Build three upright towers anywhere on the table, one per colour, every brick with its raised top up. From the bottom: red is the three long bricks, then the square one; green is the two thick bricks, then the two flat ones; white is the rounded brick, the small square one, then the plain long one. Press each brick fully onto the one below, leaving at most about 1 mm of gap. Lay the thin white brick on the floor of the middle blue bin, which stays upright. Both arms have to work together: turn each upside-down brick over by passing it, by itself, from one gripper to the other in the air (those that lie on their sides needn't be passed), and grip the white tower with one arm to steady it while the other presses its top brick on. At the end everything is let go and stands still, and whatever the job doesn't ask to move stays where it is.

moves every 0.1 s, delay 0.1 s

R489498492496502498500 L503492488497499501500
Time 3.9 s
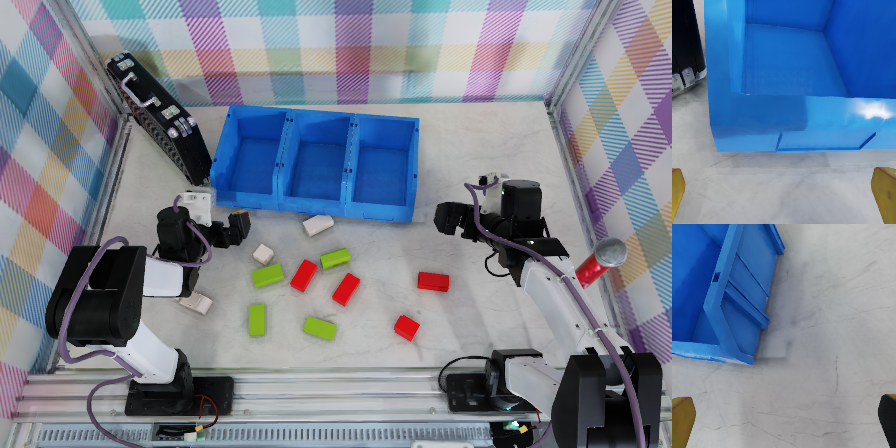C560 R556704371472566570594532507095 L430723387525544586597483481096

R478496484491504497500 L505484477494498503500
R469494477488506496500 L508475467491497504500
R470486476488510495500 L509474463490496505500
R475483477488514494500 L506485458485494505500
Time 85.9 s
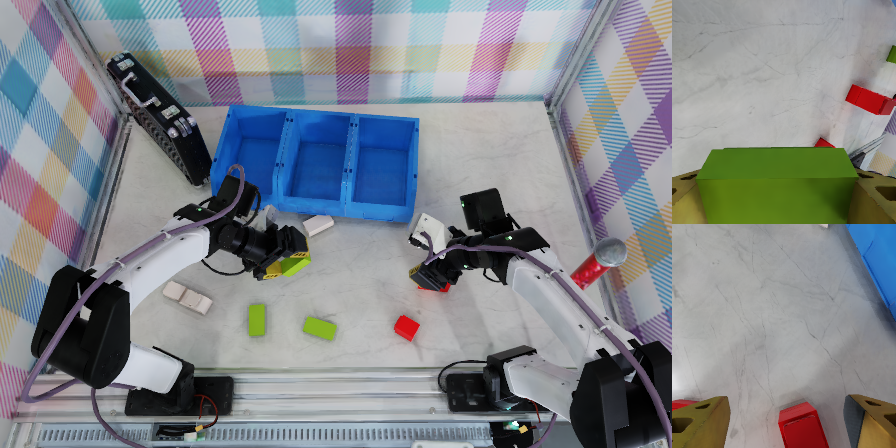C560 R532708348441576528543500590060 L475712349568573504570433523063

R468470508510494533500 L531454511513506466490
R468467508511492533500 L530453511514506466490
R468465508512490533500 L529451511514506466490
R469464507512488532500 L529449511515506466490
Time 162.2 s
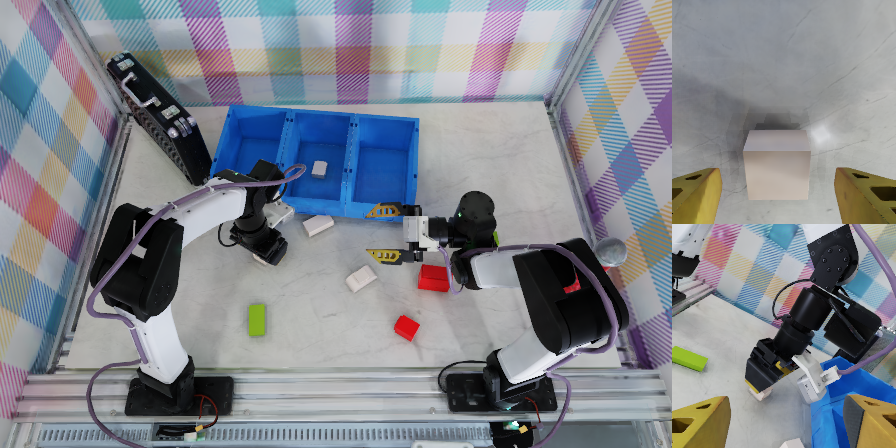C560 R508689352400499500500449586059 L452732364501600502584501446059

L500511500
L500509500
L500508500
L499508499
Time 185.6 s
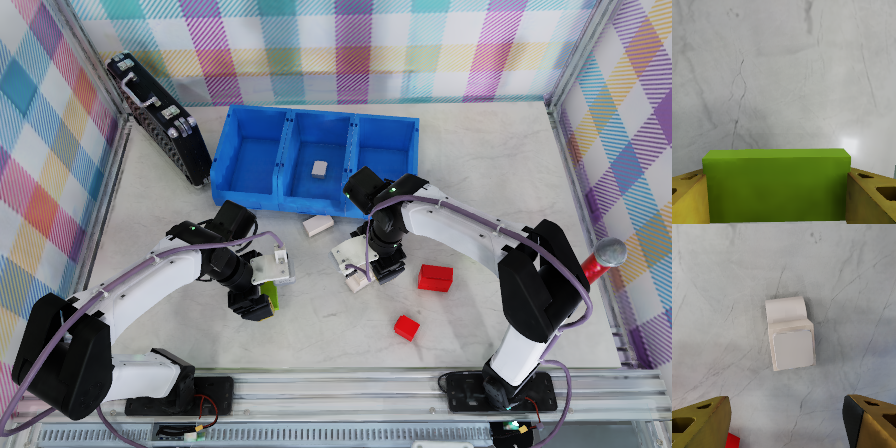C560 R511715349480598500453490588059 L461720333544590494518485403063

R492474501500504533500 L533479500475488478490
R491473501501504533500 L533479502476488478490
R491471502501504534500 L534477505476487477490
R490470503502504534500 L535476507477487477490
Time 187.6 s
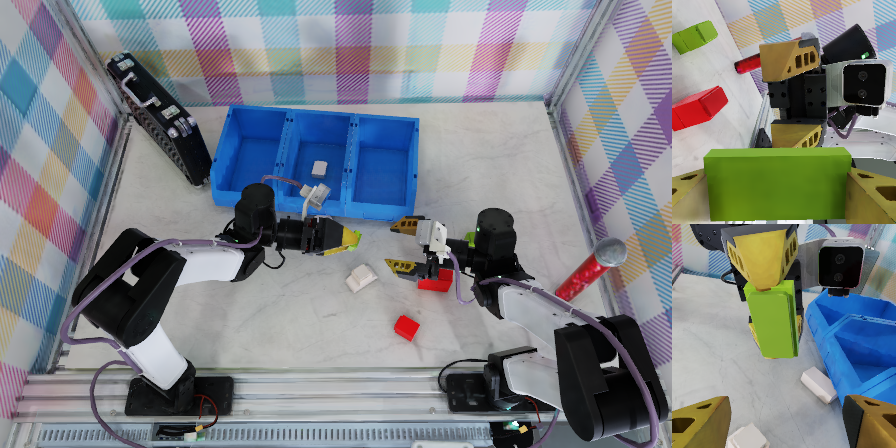C560 R518695349404512526522476595059 L504692350599508492505406466062

R498479500506499509500 L507494503496496492490
R495479500507499507500 L506496503496496493490
R493483501506499506500 L506496502496496494490
R491488501505499505500 L507498502496496494490
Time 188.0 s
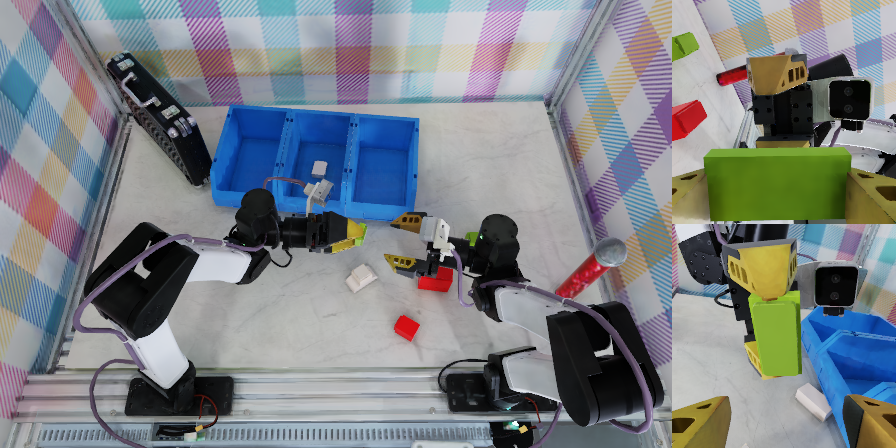C560 R517691350404505526524476594059 L506689351600500495499404471063

R491490503504500504500 L508499503496496494490
R493489504505501503500 L506500503497496494490
R496489504505501503500 L504500503498497495490
R498490504505501502500 L502500502500497496490
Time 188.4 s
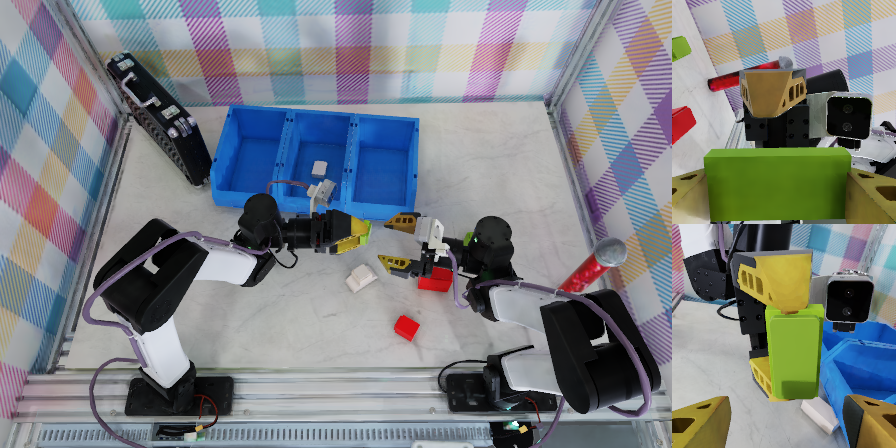C560 R514691349403503524523477595059 L508688352600496497496403476063

R499491504504501502500 L501500501501498497490
R499491503504501502500 L501502500
R499491503504501502500 L501503500
R499492503504501502500 L501504499
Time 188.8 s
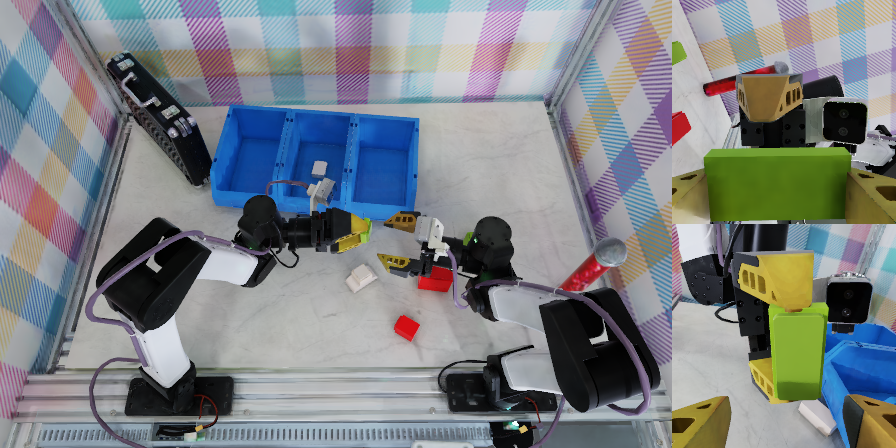C560 R514690350403501525524476594059 L509687353600494499494403476063

R499494502 L500503499
R499496502 L500502499
R500497501
R500498501
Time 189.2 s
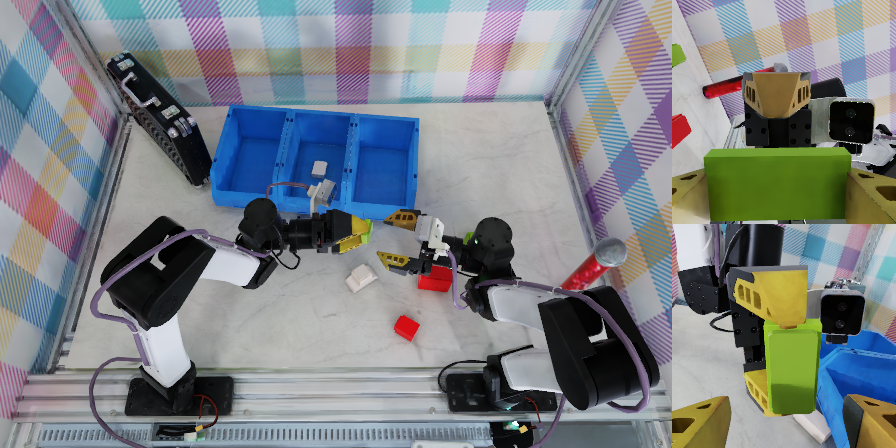C560 R514689350403499526525474593059 L509688353600493499493403475063

hold
L500502499
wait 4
R495499503
R491499504
R488499504
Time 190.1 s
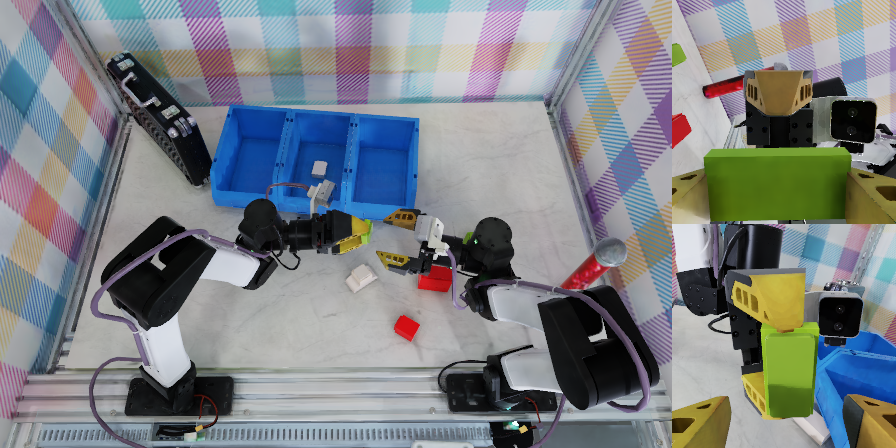C560 R513689350403499525525474593059 L509688352600493499493403475063

R492500504
R494499504
R494499505
R492499505
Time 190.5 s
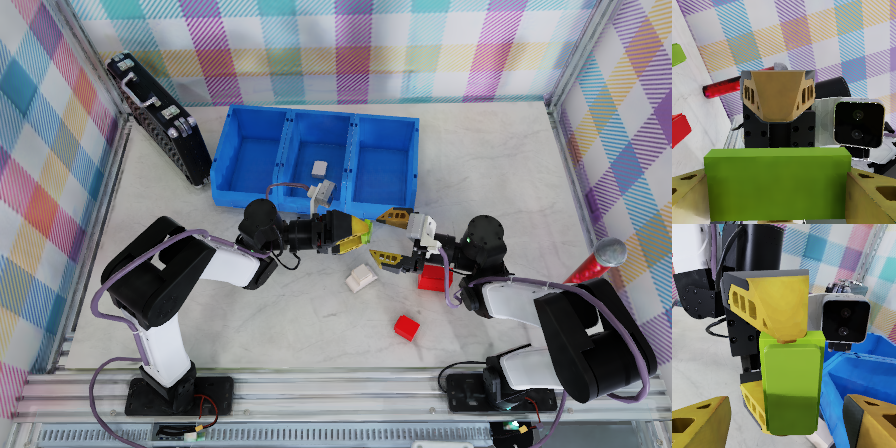C560 R510689351403499525524474593059 L509688352600493499493403475063

R491499505500501500500
R492500504
R495499504
R498500503
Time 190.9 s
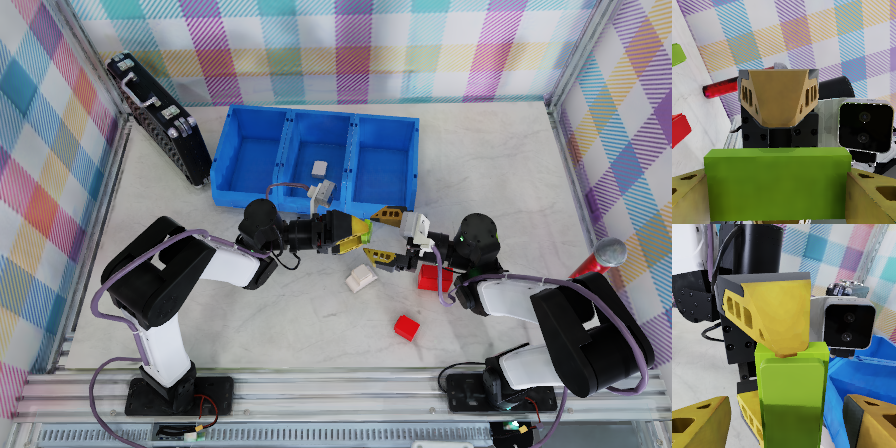C560 R508689352403500525524475594059 L509688352600493499493403475063

R500499503
R500499502
hold
hold
hold
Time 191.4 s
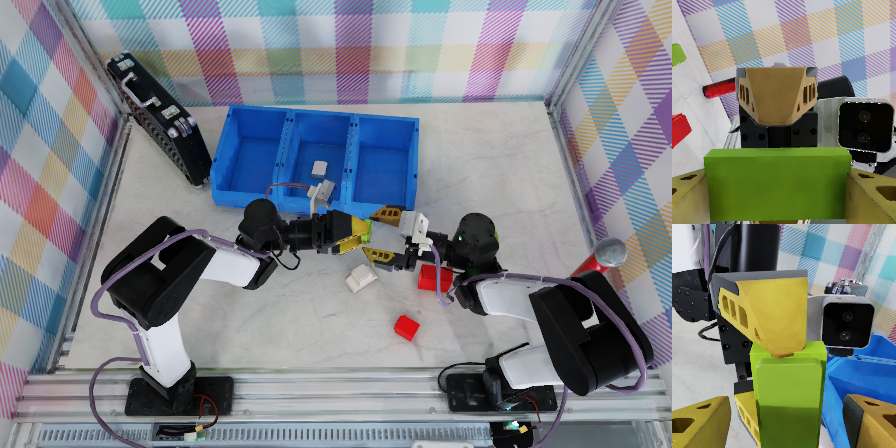C560 R508689352403500526525475593059 L509688352600493499493403475063

hold
hold
hold
R500499500500500500460
R500499500500500500460
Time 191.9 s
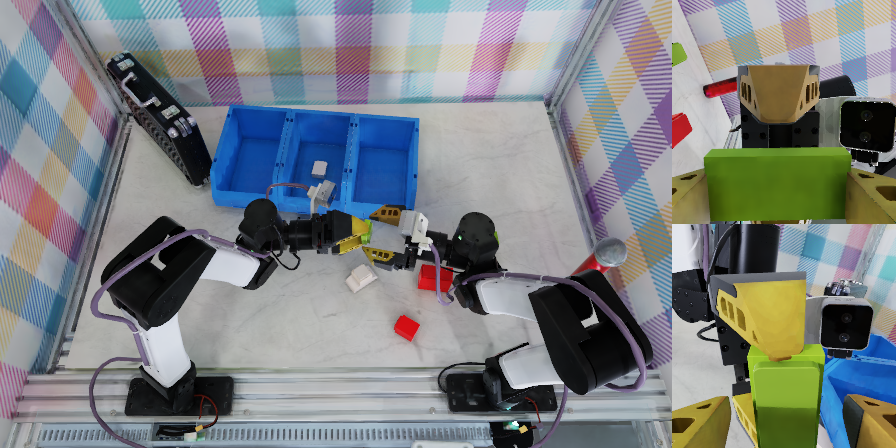C560 R508689352403500526525475593050 L509688352600494499494403476063

R500499500500500500460
R500499500500500500471
R500499500500500500471
R500500500500500500471
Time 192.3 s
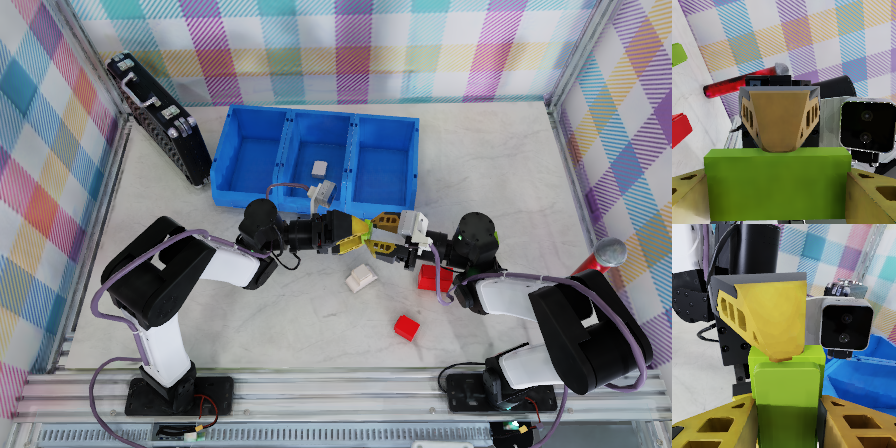C560 R507689352403500526525475593030 L509688352600494500494403476063

L500500500500500500524
L500500500500500500524
L500500500500500500521
hold
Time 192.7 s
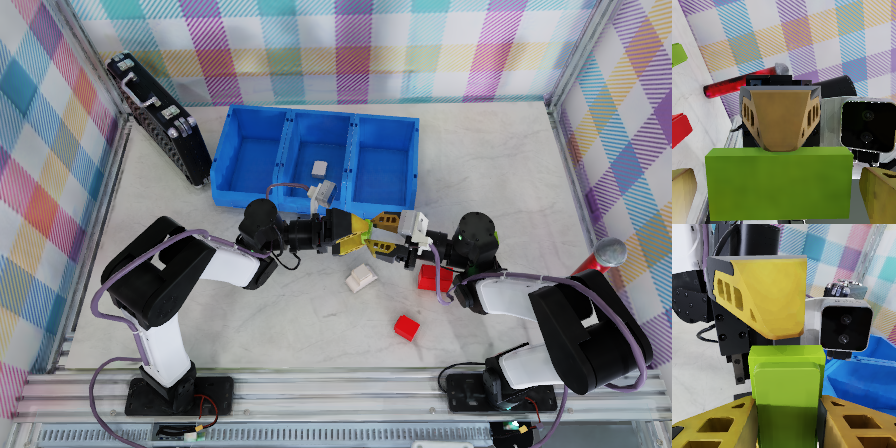C560 R507688352403500526525474593030 L509688352600494500494403476085

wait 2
R508501498500500499490 L492500500
R517502496499500498490 L485501500500500501500
R526505496498499492490 L480502497501501505500
R532512494496497487490 L479500495503502508500
R531520494493495480490 L485499490505503514500
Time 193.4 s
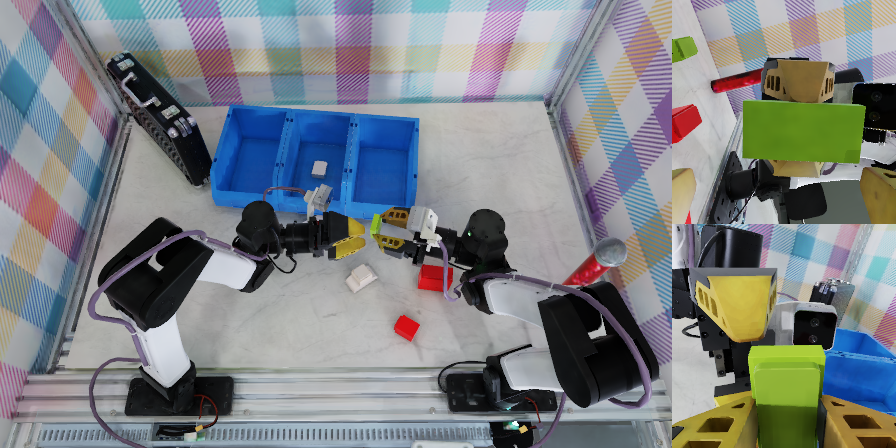C560 R513687355405501530529472592030 L506690352600497500497403478085

R528527496489493476490 L493505486505505519500
R528535494485493473490 L499512483504505524500
R530541490482493472490 L502515484503505527500
R533542487481493471490 L504515482503505528495
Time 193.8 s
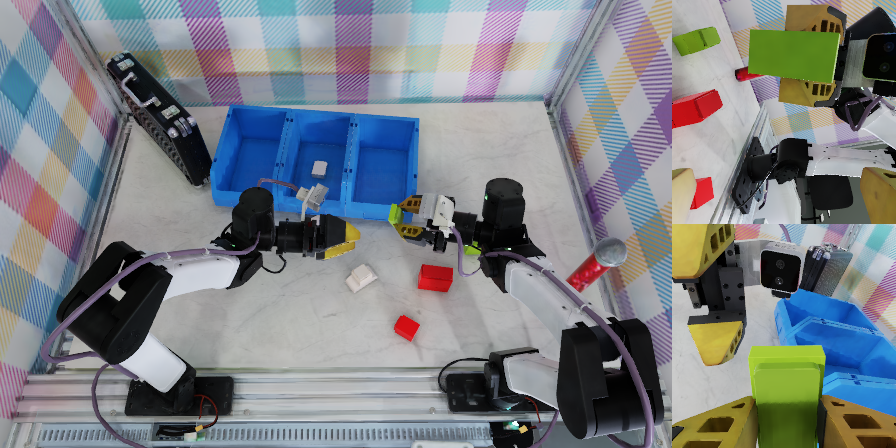C560 R522687360408521532524465591030 L504690348599514498513405472085

R535542486480494470490 L502516483503504529495
R536541485481495469490 L500517484504504529493
R535539482481495470490 L499516484504503529495
R534536480482495472490 L498513483504503528494
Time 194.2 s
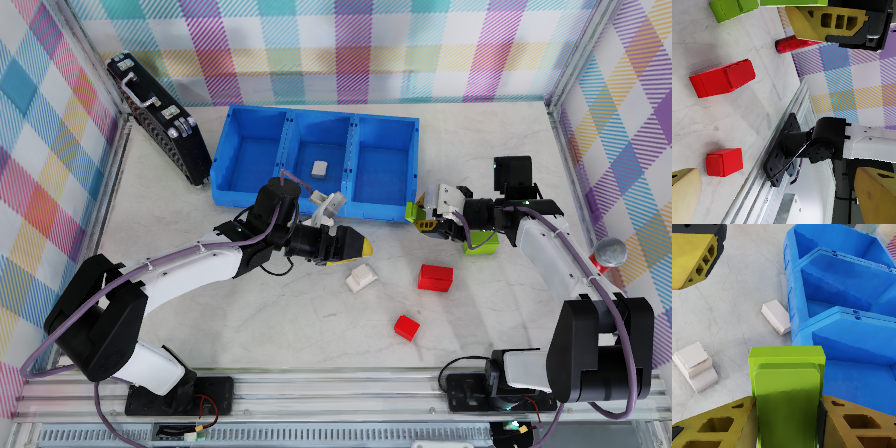C560 R533694364418550529514468594030 L507694343592540494536412468078

R534533482482496473490 L497510483505503528500
R534529485483497473490 L497510485505503528495
R534527487484497474490 L497511486504503528500
R535525488484498474490 L496515487503502529495
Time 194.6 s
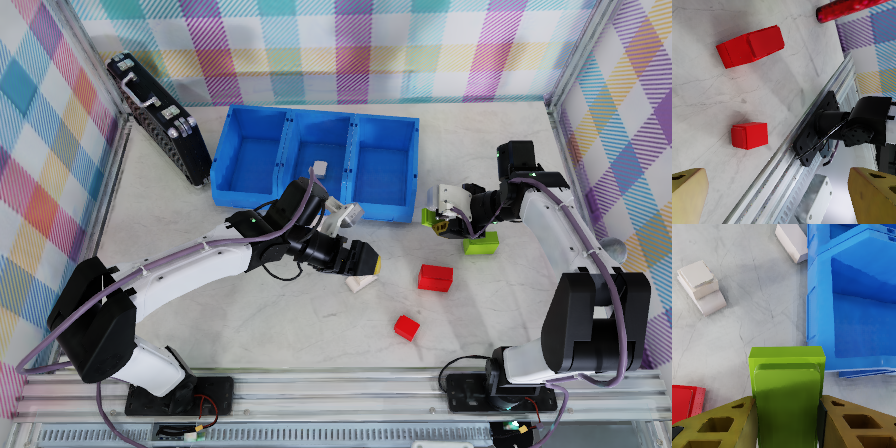C560 R544702367439576523504474596030 L509696336576564493557428460071

R536525488484498474490 L495518487503502530500
R536524489484499474490 L494516486503501530500
R537524489484499474490 L494513487504501529500
R537523489484499473490 L494512487504501529500
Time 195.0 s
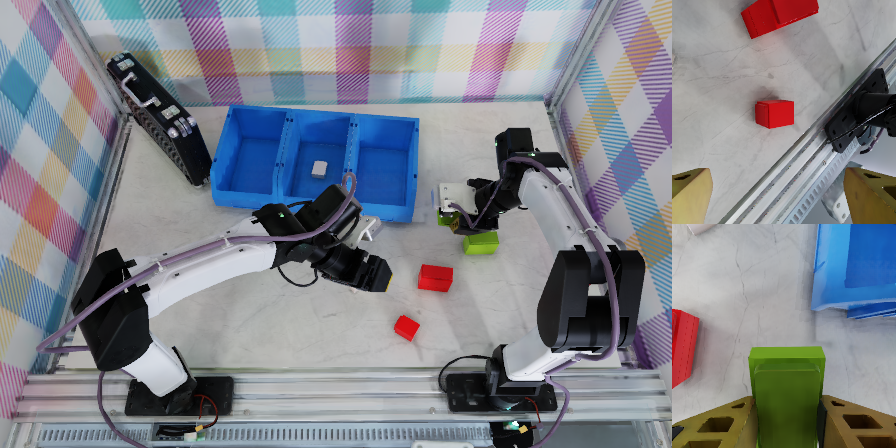C560 R553706370459589518499479598030 L511699331559581493570445455068

R536522488484499473490 L493512488504501529500
R534522487484499476490 L492512489503500528500
R529522485485499480490 L490511490503499526500
R523520483486499484490 L488509492502498523500
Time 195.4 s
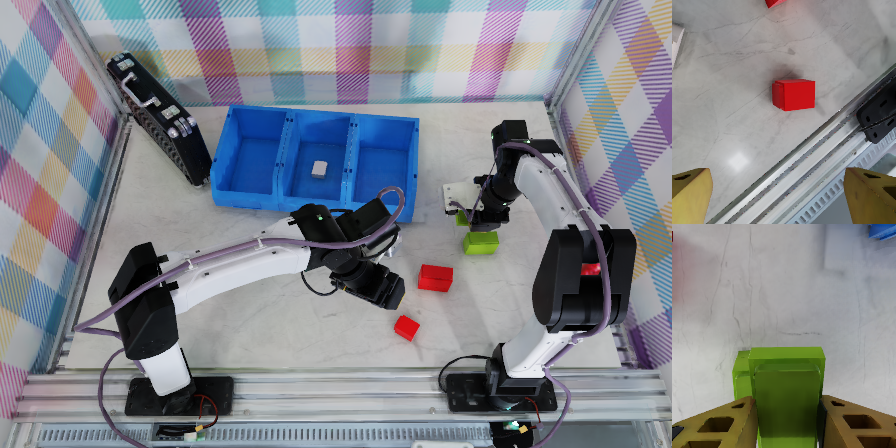C560 R564711373484598513497486599030 L513702326537593495579466448068

R514514482488499490490 L488506496501497517500
R510512482490499493490 L489504497501497516500
R507513483490499496490 L490503496501497515500
R506515483490500497490 L494503495501497515500
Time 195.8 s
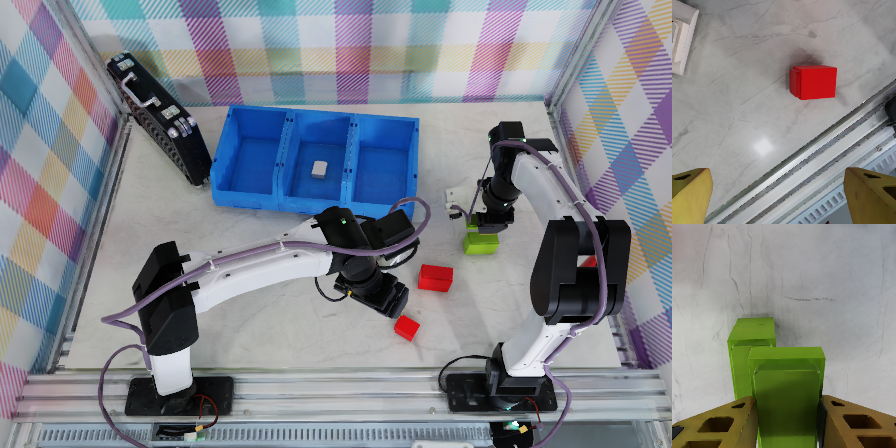C560 R570714373496599510497490599030 L512704325523597497582479446068

R506516483490500498490 L493504494500497514500
R505516483491500498490 L492504495500497513500
R503514484491500499490 L491504495500497514500
R501514483491499500490 L492504494501497516500
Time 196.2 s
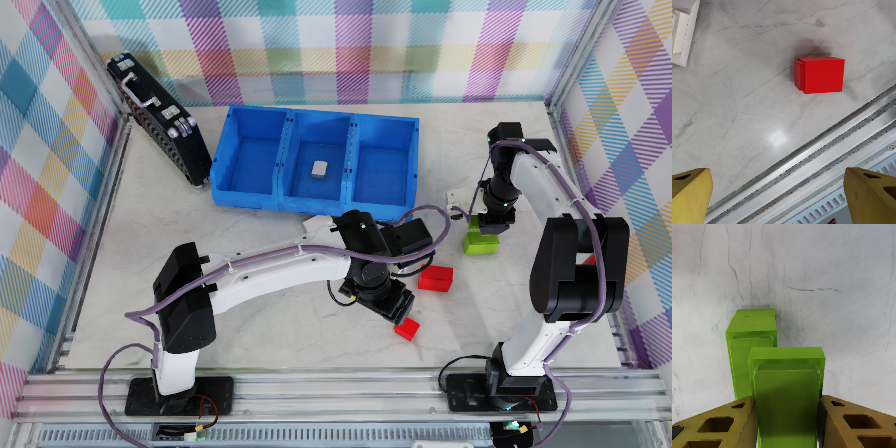C560 R571715373499600509497491600030 L513705323514599499583487445068

R500514482491499500490 L493503494501497515500
R499513482491499501490 L490503496501497512500
R499513482491499501490 L487502499500496509500
R500513482491499501490 L488500501500496507500
